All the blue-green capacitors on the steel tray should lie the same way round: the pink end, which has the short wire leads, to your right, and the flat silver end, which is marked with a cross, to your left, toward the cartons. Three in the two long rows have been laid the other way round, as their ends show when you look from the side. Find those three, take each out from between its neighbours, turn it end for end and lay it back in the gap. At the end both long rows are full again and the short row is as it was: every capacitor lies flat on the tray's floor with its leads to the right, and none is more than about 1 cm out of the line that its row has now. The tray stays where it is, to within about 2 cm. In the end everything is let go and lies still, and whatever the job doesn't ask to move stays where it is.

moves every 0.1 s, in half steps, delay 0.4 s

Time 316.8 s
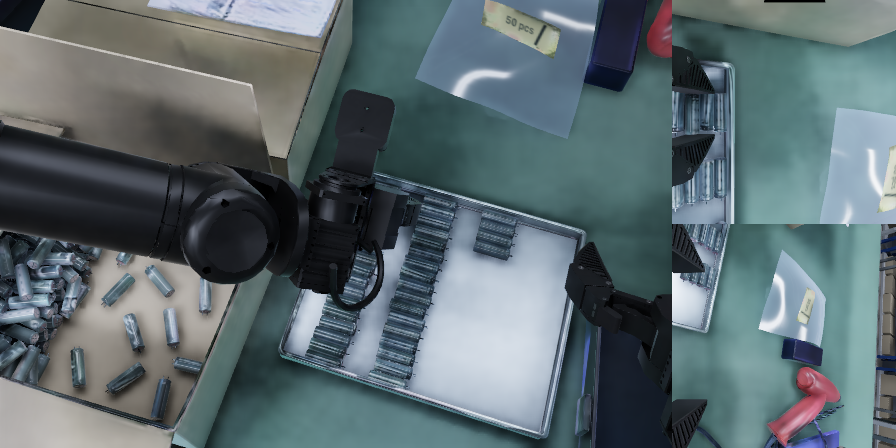C563 R575659325507559581600500492108e565652204 L517694356518583553595500469039e425604309

L502494501
L502488501
L502484501
L503474503
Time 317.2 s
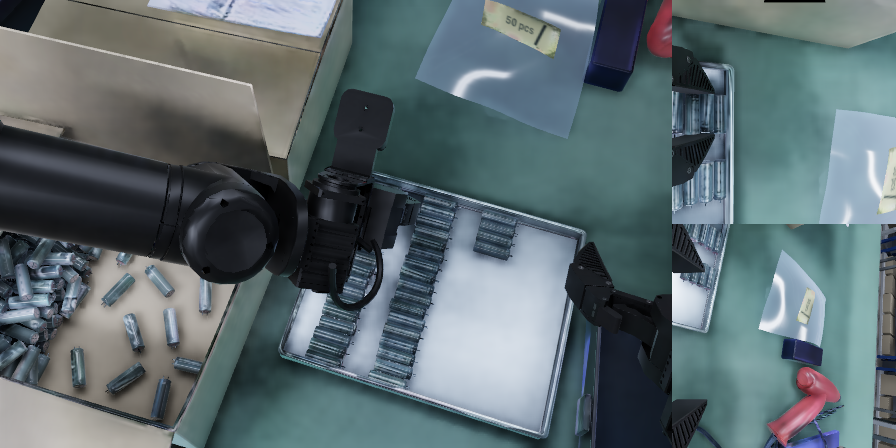C563 R575659325507559581600500492108e565652204 L516694356517583553595500469039e425604309

L503470505
L503464505484500504490
L499462504469500510490
L499460502471500509490
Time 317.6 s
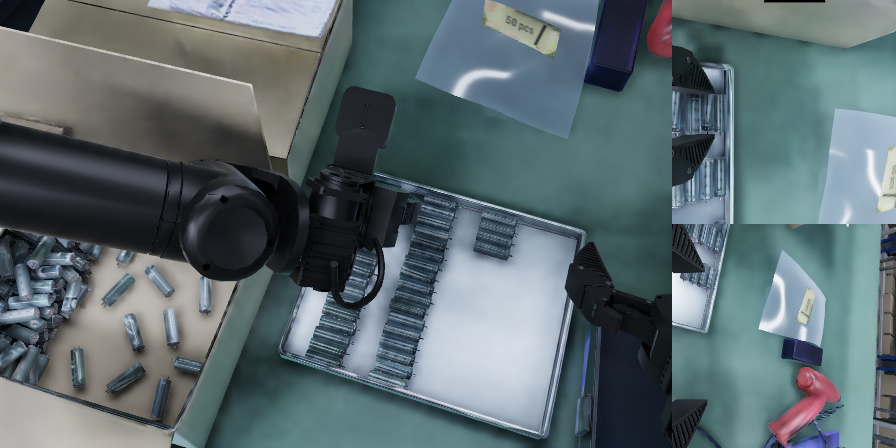C563 R575659325507559581600500492108e565652204 L517693355517583553595500469039e425603310

L495476487475500506490
L490492478479500507490
L496492493491498504490
L503492503503542514490
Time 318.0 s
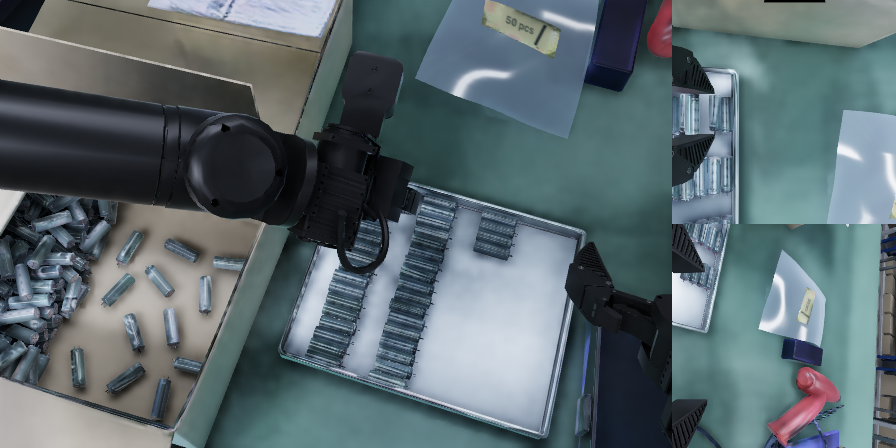C563 R575659325507559581600500492108e565652204 L516687354512592537595500469039e426597311

L503496503508584525490
L497492513512598530490
L494492516514600532490
L495492512514602532490
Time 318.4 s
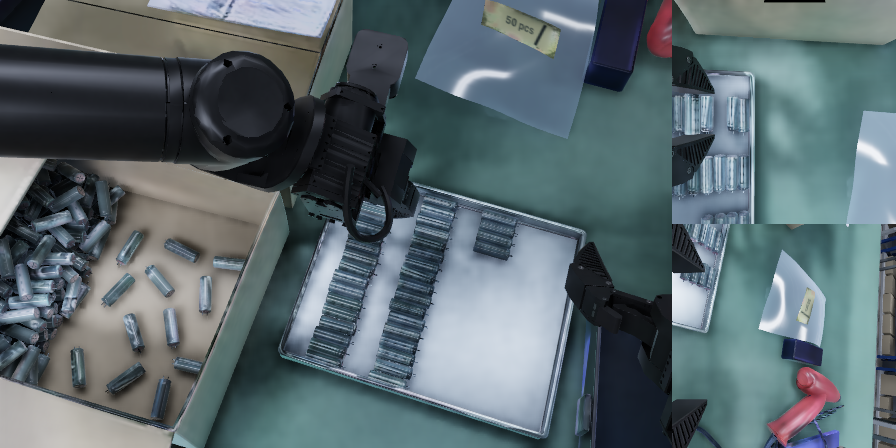C563 R575659325507559581600500492108e565652204 L515687350510596527593501463039e429593312

L498492507512604532490
L496494501512606534490
L496498499512608534490
L493500498512606534490e515462492
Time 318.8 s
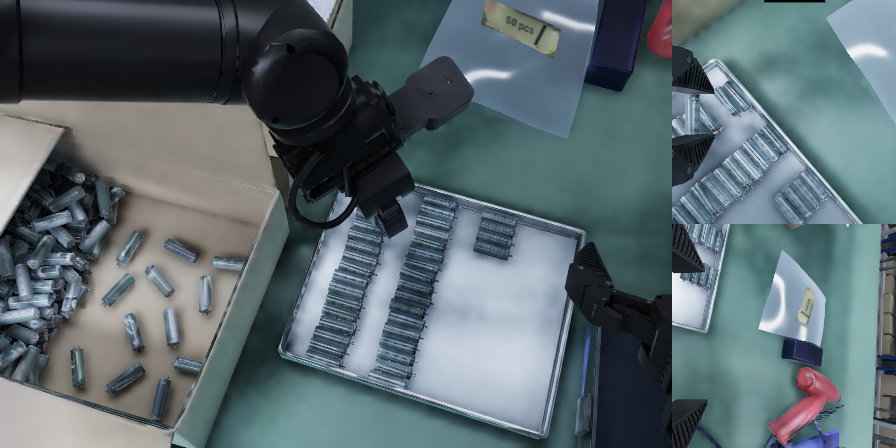C563 R575659325507559581600500492108e565652204 L515686350510596528543521412039e440582312

L488500501512604534490e505474495
L493502496510600531490
L494502499510596531490
L493500504510594531490
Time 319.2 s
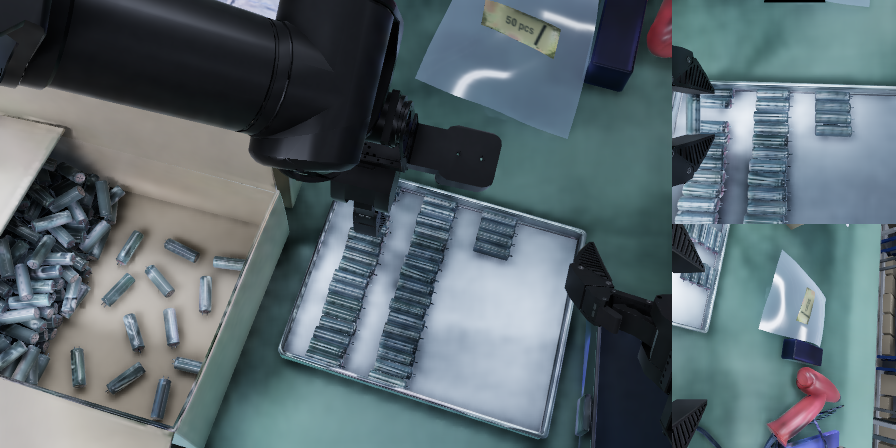C563 R575659325507559581600500492108e565652204 L515685351510595528463530412039e448572311

L494498508512594530490e506506501
L494496510511594528490e505516503
L500500500507592527490
L502508501498552517490
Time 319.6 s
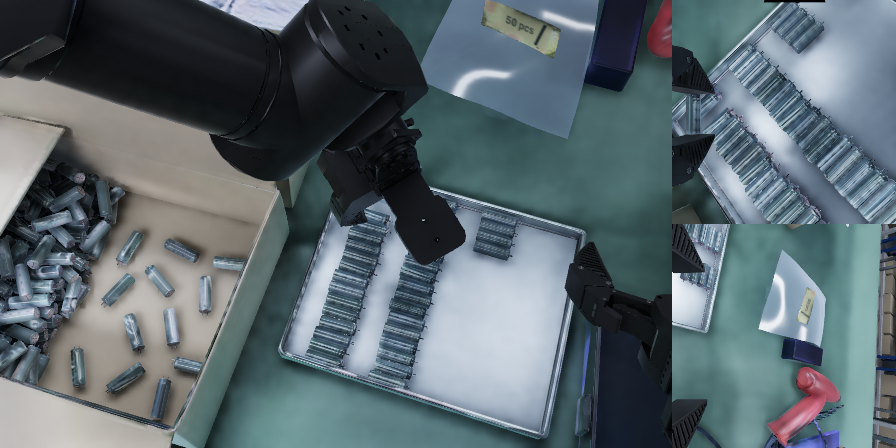C563 R575659325507559581600500492108e565652204 L515686350510596527409520464039e450568309

L499514504492512508490e507542504
L498516509491500504490e492552510
L506516499490500500490
L506512501492498500490
